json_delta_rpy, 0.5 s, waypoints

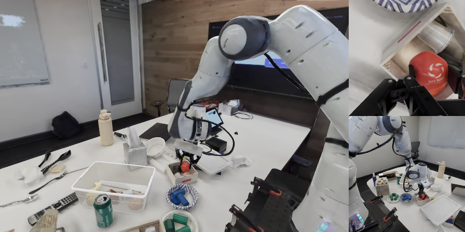R 551 -84 90, 11 4 -99, 92 38 12, 47. Camera 79 545 657, 63 -70 -35, -74 -68 3

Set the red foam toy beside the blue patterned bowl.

{"arm": {"position": {"x": -117.7, "y": -0.1, "z": 6.6}, "rotation": {"roll": 0.0, "pitch": 1.3, "yaw": 0.3}, "grip": 0.08}}
